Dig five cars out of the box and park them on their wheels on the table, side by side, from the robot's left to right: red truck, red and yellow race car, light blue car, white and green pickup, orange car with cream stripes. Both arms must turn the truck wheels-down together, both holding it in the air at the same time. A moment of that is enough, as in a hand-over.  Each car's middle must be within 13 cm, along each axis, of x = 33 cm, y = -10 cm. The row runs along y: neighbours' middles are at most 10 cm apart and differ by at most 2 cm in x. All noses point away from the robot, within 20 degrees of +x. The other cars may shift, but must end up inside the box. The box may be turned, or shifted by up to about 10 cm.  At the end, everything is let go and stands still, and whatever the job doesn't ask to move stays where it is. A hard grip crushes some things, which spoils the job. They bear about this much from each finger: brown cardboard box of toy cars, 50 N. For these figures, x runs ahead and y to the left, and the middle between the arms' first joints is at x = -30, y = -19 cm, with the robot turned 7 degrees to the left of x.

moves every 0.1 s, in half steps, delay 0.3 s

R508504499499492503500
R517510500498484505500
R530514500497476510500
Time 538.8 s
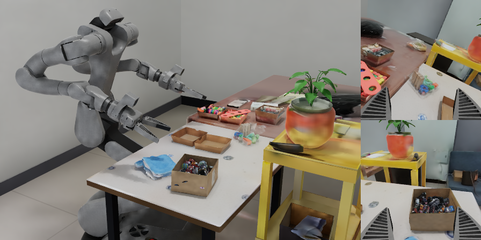C520 R486661647588538470468499405119e340621718 L530659768588535467478469408119e372619810

R536518500496470512500
R545516501495466515500
R549516499495466515500
R552514498497466516493
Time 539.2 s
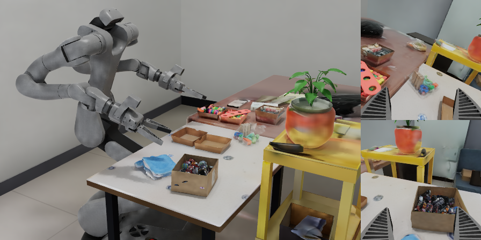C520 R490665647589543483484496401119e344631706 L530659768588535467478469408119e372619810

R551516494498468518493
R552514492497470520482
R552514490497470522485e598506330
R550510486496472523478e600480336
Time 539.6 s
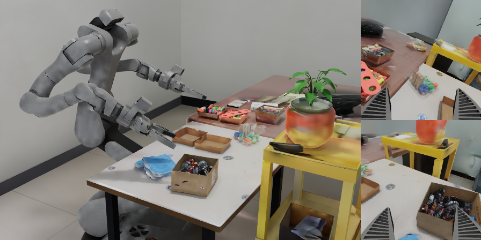C520 R499670647584554504508494400111e357645679 L530659768588535467478469408119e372619810

R547510483494472524486
R541506485494472525480
R536504481492474524488
R530500476491474522488
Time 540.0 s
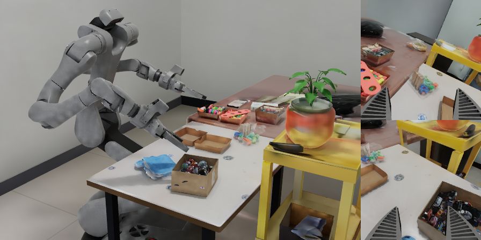C520 R507674648571568520530497405079e376645649 L530659768588535467478469408119e372619810

R526498478491474522495
R527490475488472519500e571394414
R526484473487472517500e570398430
R525480463486472514500
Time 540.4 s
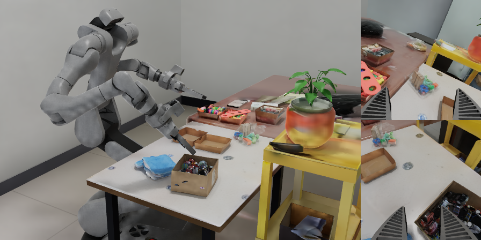C520 R511679648551580531549503413061e393632628 L530659768588535467478469408119e372619810

R529470464486472509500
R530468470486472509500
R528470477489470510500
R527472486491468510500
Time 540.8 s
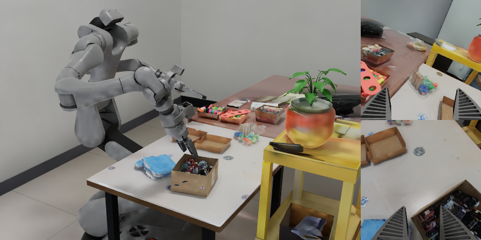C520 R511682646530589535566507425061e407617618 L530659768588535467478469408119e372619810

R526476489490468508500e566442489
R521480488488468509500
R529466479488468507500
R532460482489468506500
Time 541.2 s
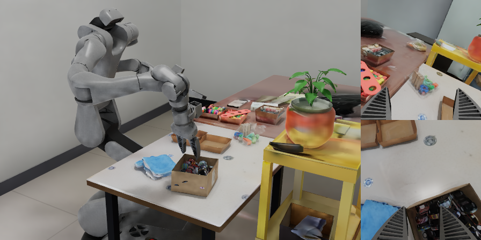C520 R511683644510594534580512442061e421609615 L530659768588535467478469408119e372619810

R532460484491468505500
R532464488492474503500
R531470491492478501500
R516482498496488501500
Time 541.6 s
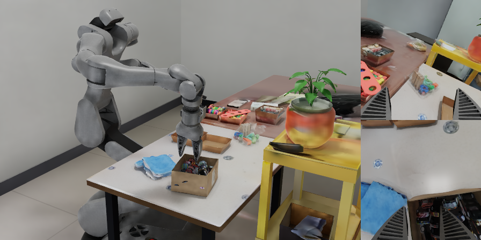C520 R510683642493596528590518460061e431595614 L530659768588535467478469408119e372619810

R513484502
R503494501
hold
hold
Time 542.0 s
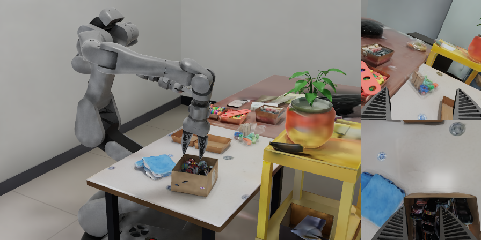C520 R514680640490597524593518468061e438587615 L530659768588535467478469408119e372619810

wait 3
R497504503500500500494
R495508508500498500494
R493512509500500500488
R491516510500500500488e497480499
R492520507500502500488e500476500
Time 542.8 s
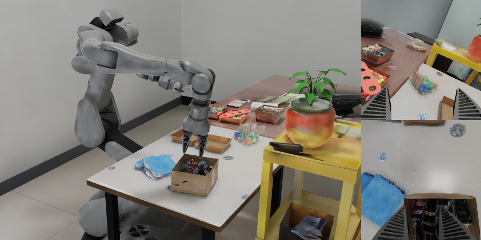C520 R513680642490596524593518469054e438586615 L530659768588535467478469408119e372619810

R500500500500500500500
R500500500500500500504
R497498499
R499500498
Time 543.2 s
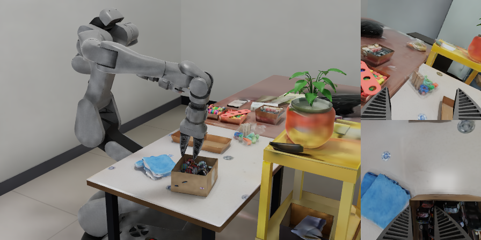C520 R509683643487596525593521468038e438586615 L530659768588535467478469408119e372619810

hold
hold
hold
R506496498499500498494
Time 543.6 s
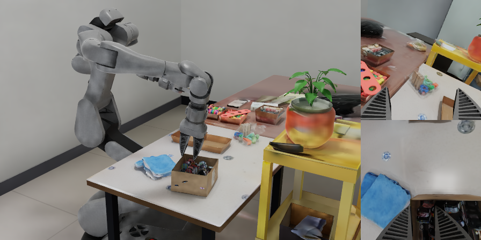C520 R509683643487596525593521468042e437586615 L530659768588535467478469408119e372619810

R510494498499500496494
R515494501498500494500
R515498501498500494500e504474501
R511504500e507472502
R513502502
R508508505
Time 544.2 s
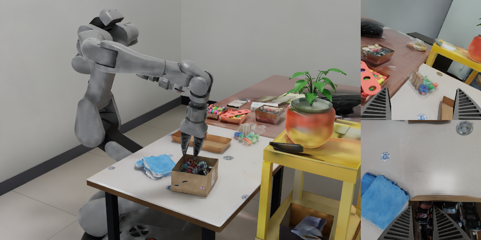C520 R510684643488596525593519468035e438585615 L530659768588535467478469408119e372619810

R503514508
R500518511
R498518511e510486503
R498512507e508480504
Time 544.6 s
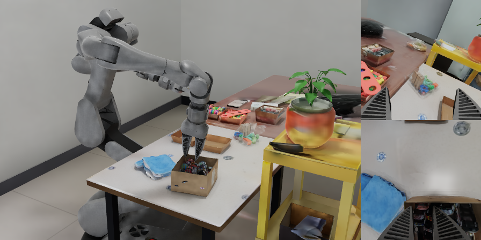C520 R512684643490597524593517468035e438582615 L530659768588535467478469408119e372619810

R509500501
R506506500
R501510502
R499512503
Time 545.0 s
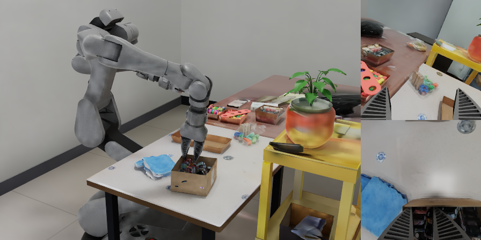C520 R511687645490596524593518468035e439581616 L530659768588535467478469408119e372619810

R499516503e508490504
R500500500
R500500500
hold
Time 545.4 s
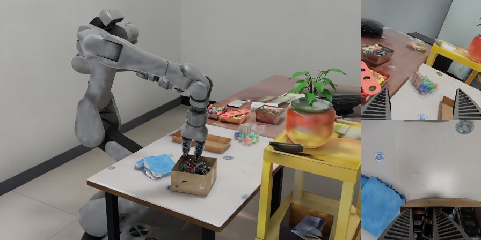C520 R512687645490596525593518468035e439581616 L530659768588535467478469408119e372619810

hold
hold
R498498501500498500500
R495496504499494498500
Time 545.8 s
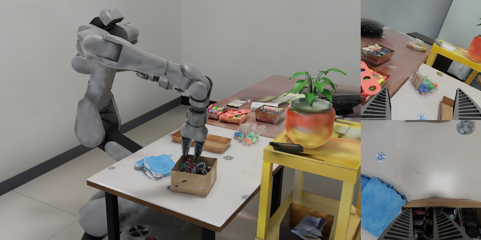C520 R511687645490596525593518468035e439581615 L530659768588535467478469408119e372619810

R496500506
R499506504
R499510503e508486504
R496514501e510484503
R500500500
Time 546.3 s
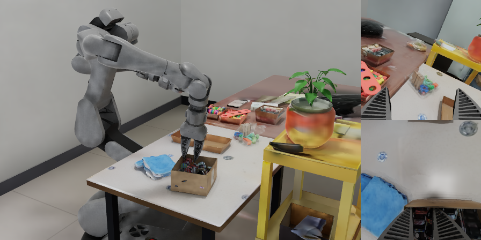C520 R511687646490597524594517470035e439580615 L530659768588535467478469408119e372619810

hold
R496502499
R497500499
hold
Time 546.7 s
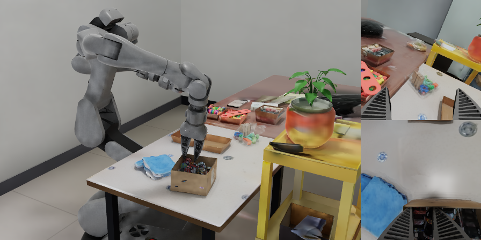C520 R510687646490596524594517470035e439579615 L530659768588535467478469408119e372619810

hold
hold
R500502500
R501506502
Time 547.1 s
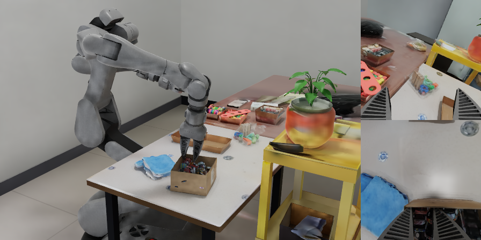C520 R510687646490596524594517471035e438580615 L530659768588535467478469408119e372619810

R501508502
R499510504
R498512505
R498512505
R497508503
R497504503
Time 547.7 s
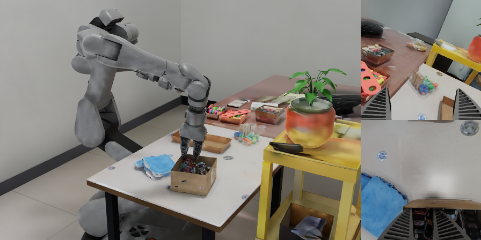C520 R510688646490597524594517471035e438580615 L530659768588535467478469408119e372619810

R497502503
R498502501
R499502503
R497500503
R498500501
R498502501
R500500500
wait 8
R498504501
hold
hold
hold
hold
hold
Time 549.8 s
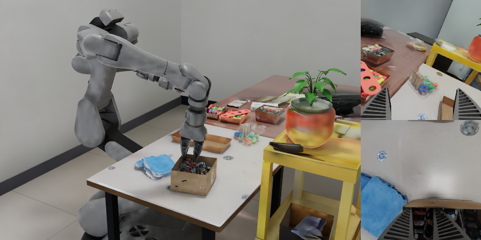C520 R510688646490597524594517471035e439580616 L530659768588535467478469408119e372619810

hold
R498498501499500503500
R498496501497500503500
R498498501491498512500
R496498499490498519500
R498502501489496521500e572480540
R497506503489496521500e572482546
R503500503491494512500
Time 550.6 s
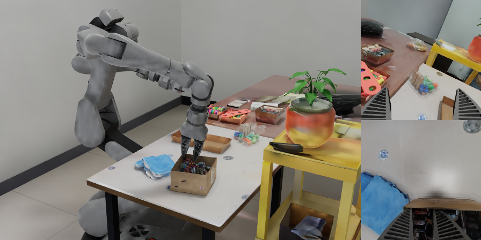C520 R510687646483596520593523471035e445579618 L530659768588535467478469408119e372619810

R504504505495496504500
R496508501
R497508499e509482507
R497508499e509478507
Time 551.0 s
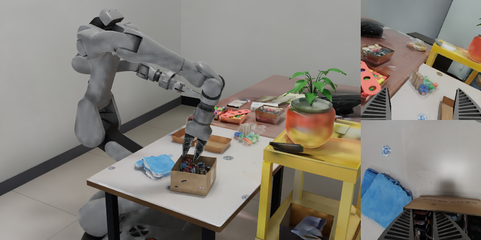C520 R509688646473595514591530472035e454576624 L530659768588535467478469408119e372619810

R509498501
R506498500
R504500499
hold
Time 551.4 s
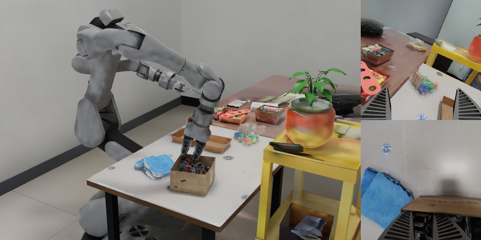C520 R509690647472595514591531472035e455575625 L530659768588535467478469408119e372619810

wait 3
R502498499500498494500
R500498500500496489500
R497496499500498489500
R499496496500500487500
R500494494498502488500e471472485
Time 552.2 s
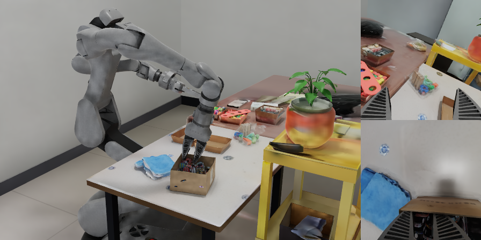C520 R509690647476596513593527474035e453573624 L530659768588535467478469408119e372619810

R500494494498502488500e472472487
R504492499499500492494
R499496498499500498494
R497500499500500500488
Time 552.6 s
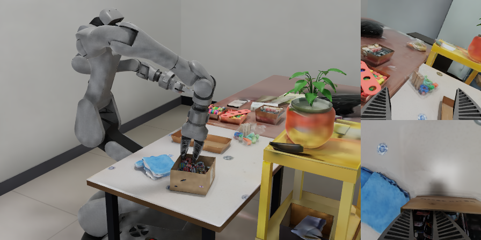C520 R509690647484598513595519473035e449570621 L530659768588535467478469408119e372619810

R497500499500500500488
R497500499500500500488
R499500498500500500494
R499500498500500500494
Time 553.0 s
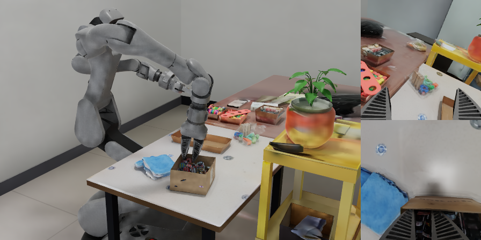C520 R509689647485598513595518474027e447568620 L530659768588535467478469408119e372619810

R499500498500500500494
R499500498500500500504
hold
hold
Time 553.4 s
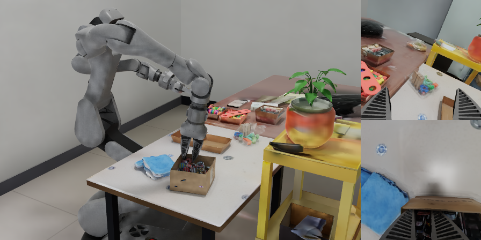C520 R509689647485598513595518473027e447568620 L530659768588535467478469408119e372619811

R501496497
R501490497
R502478493 Le508494540
R503468490 Le511492553
R503450490
R505438490
R505430492 Le513490546
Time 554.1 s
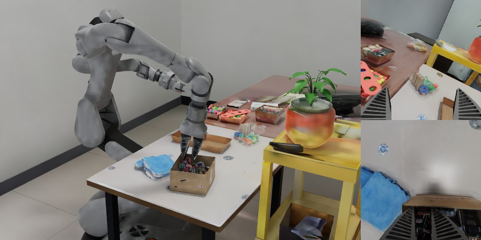C520 R509686645485598513595518473027e446566620 L530659768588535467478469408119e373619814

R504426494 Le517488558
R503434497e489454506
R504454501498490490500e475458501
R510464509499478481500
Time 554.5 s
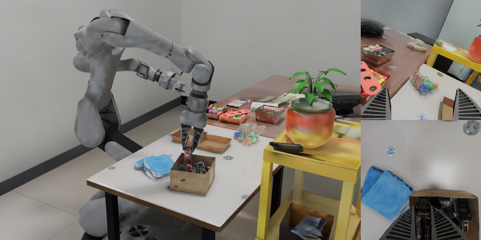C520 R509672644485598513595518474027e443560620 L530659768588535467478469408119e374618818

R509478514500472477500 Le514492538
R509488518499472475500 Le514492539
R509490524501470474500
R510490528501470474500
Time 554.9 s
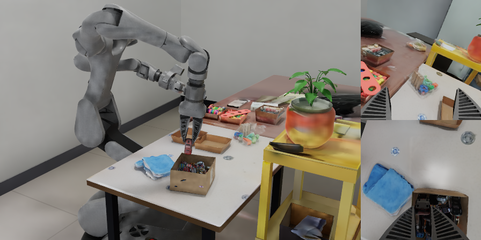C520 R510666644493599511599508485027e436555618 L531659768588535468479468408119e375617822

R509492531501470474500
R510492533501470474500
R511490536502470476500
R511490536502470476500 Le509496518
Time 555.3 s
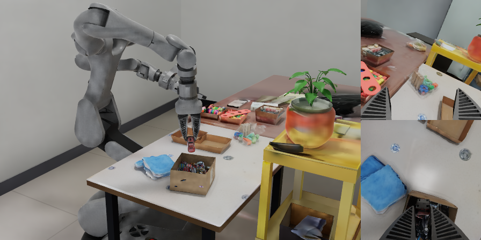C520 R511665648509599510599490506027e426555615 L530659768588535467478469408119e376617825

R512492538501470474500 Le509496520
R513492542501470474500
R513492546502470476500
R513492548502470476500
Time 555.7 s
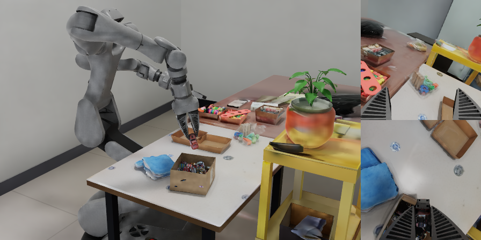C520 R513665653524596513592474528027e416558613 L530659768588535467478469408119e377616827

R514492555500470477500e470542494
R515492558500470477500e475544494
R511498564503470478500 Le508496516
R511500566503470478500 Le508496516
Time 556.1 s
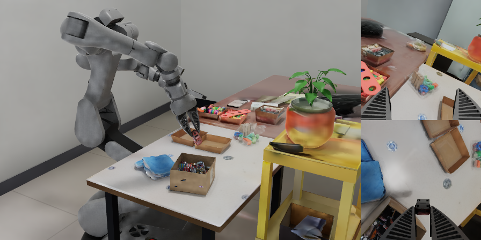C520 R517663662537591518578459547027e410562612 L530659768588535467478469408119e377616828

R513500570503468478500
R512500572503468478500
R508502567501470480500 L501498491498508501500
R506504564501470480500 L499496481498518501500
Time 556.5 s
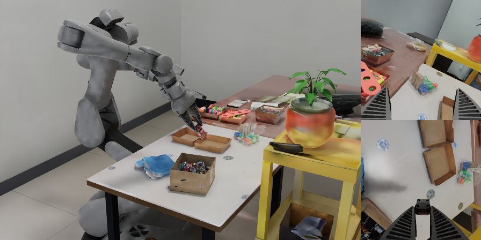C520 R521662674548584527558447562027e407568611 L530659768588535467478469408119e378615830

R508502557501468478500e506518498 L498494465497530503500e537504548
R506500551501468478500 L498492454497536503500e554512559
R504502541501472478500 L500490441501540502494
R505500537501472478500 L500490436503540503494
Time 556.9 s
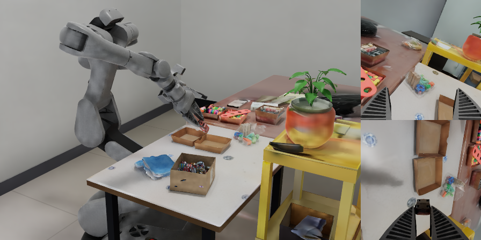C520 R523661686553575539533439573027e408570611 L530658765583535457468466411119e382616835

R503502531501470478500 L501488432508540504474
R501504527499470479500 L500490430512540504477
R502504523499472479500 L502492431513540502468
R504502522500472477500 L505494437515538499479
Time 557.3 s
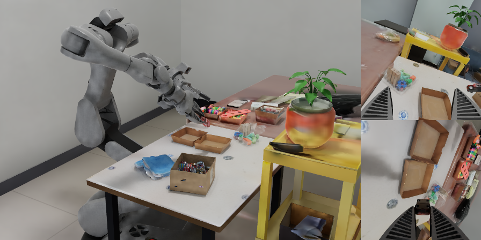C520 R525661694556566550506436577027e409573610 L530657754567538437447466422099e398620845

R503502520500470477500 L505494445514538497475e635490544
R507500519500472477500 L506494451512538498486e633474537
R506500517500472477500 L506498459509540497489
R506500517500472477500 L506498464508540497500
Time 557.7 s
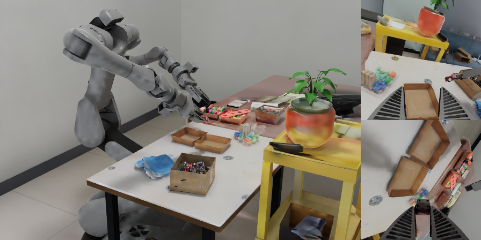C520 R525661699554557562478438576027e411574610 L530656741548545425428471437057e422623854

R505500515500472477500 L511498471505538496500
R505500515500472477500 L511498472502538495500
R505502515500470477500 L511498477501538496500
R505502515500470477500 L513496483501538496500
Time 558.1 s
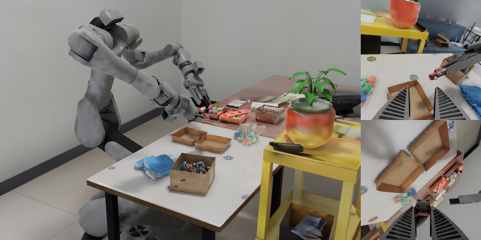C520 R526660702549548573452445569027e416576610 L529656734525548416413473458046e445617859

R503502514500472477500e536526504 L514494486500538494500
R503502514500472477500e534530507 L519492487497536492500
R501504508500484487500 L519490493498522494500
R502504510500484487500 L525486497499520492500
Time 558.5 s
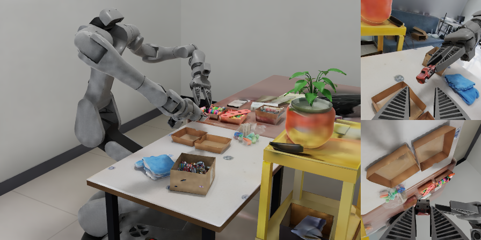C520 R526660705540541582430456556027e423579611 L528657729500547412405472485046e462608858

R503498514501476480500 L510496492497528497500e563504468
R503500509501482485500 L522486496498518494500e544510475
R502504510499482485500 L526474490495514493500
R501498515499474479500 L510492492497520497500
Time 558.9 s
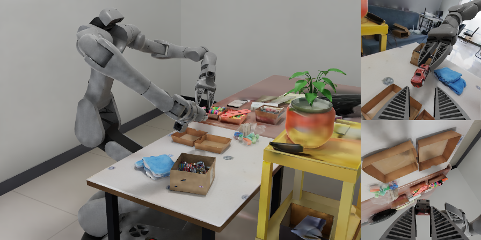C520 R527660706532537587418465545027e428583612 L527660728482546413404472505046e475604853

R502500512502482487500 L515488495496512495500
R502502510500486489500 L518482496496502495500
R502498510502484487500 L506496498499502498500
R503498508501488491500 L504500499e508486499
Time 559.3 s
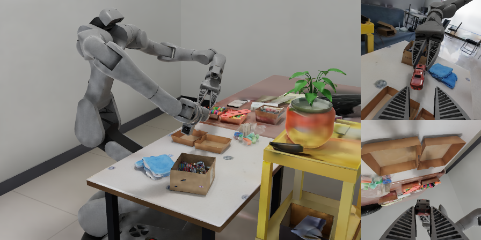C520 R527660708524534591409475534027e435586614 L530657726474544414405474516046e483606849

R500502506 L506498500e504484501
R499496504 L510496503
R501496504
R501496504
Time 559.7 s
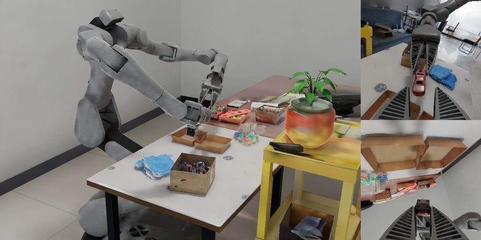C520 R527661709519533592406479527027e438588616 L530657726473544414405475517046e484606848

R501496504
hold
hold
hold
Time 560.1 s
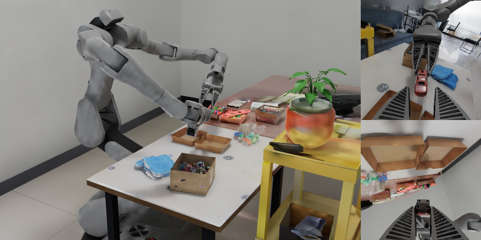C520 R527661709519533592406480527027e438588616 L531657726473544414405475517046e484605848

hold
L498506488
L496512476
L492514473498500501495
L491512476500500500495
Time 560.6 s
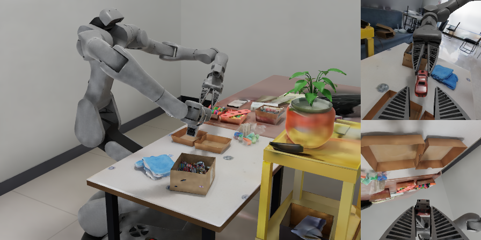C520 R527660709519533592406480527027e439588616 L531657725474544414405475517046e485605848

L492510479
L495506487
L497506491e506492500
L494508489e506490500
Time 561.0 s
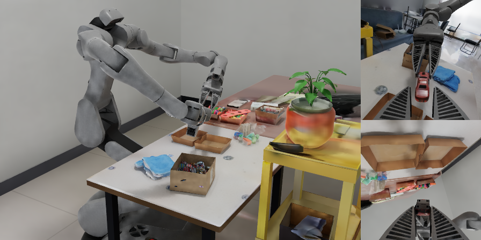C520 R527660709519533592406480527027e439588616 L530659721474543414405475516041e486607846

L497502491
L497502491
L496502489
L494502489
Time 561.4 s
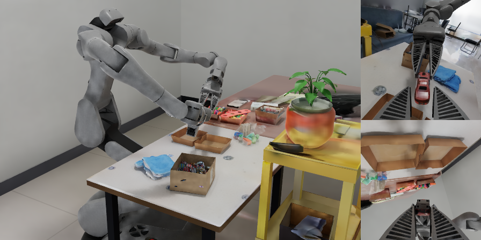C520 R527660709519533592406480527027e439588616 L529661719474544414405475516041e487607846

L495504493500500500495
L497504497500500500495
L496504499500500500492
L497504499500500500492
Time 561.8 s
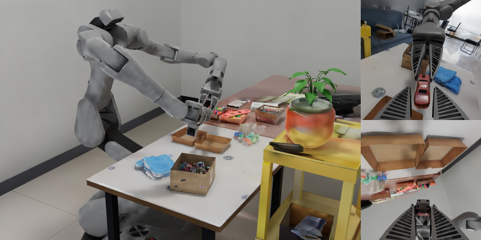C520 R527660709519533592406480527027e439588616 L529661717474543414405475516038e487608845

L497502499500500500492
L497500499500500500492e504492501
L498500501500500500492e504492501
L498500501500502500492
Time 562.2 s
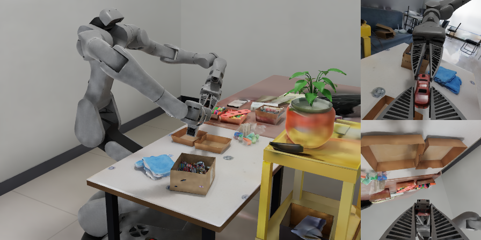C520 R527660709519533593406480526027e439588616 L529661717474543414405475516027e487608846

L498500501500502500495
L500500500500500500506
hold
hold
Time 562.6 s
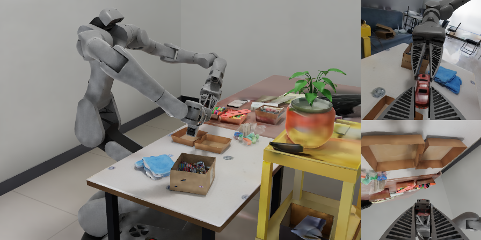C520 R527660709519533593406480526027e439588616 L528661717474543414405475516026e487607846

hold
hold
R500500500500502500514
R500500500500502500511
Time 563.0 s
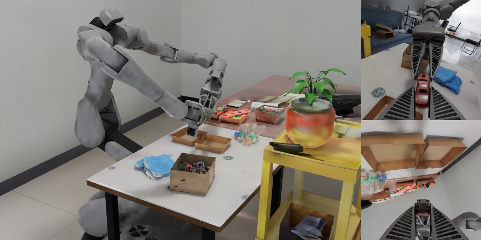C520 R527660709519533593406480526027e439588616 L528661717474543414405475516026e487607846

R497500499500500500507
R499502496
R494494477
R489486459
